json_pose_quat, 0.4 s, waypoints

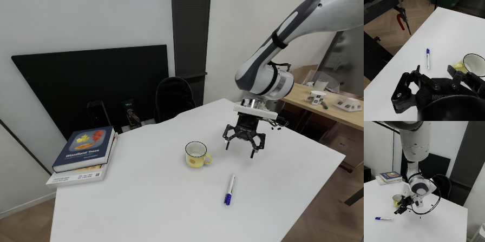R 475 16 118, -34 58 -74, 86 51 0, 88. Camera 274 387 537, 71 -41 -57, -51 -86 -2
{"arm": {"position": [0.475, 0.016, 0.118], "rotation": [0.314, -0.460, -0.811, -0.179], "gripper": 0.088}}

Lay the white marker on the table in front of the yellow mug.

{"arm": {"position": [0.465, 0.017, 0.124], "rotation": [0.323, -0.459, -0.808, -0.181]}}
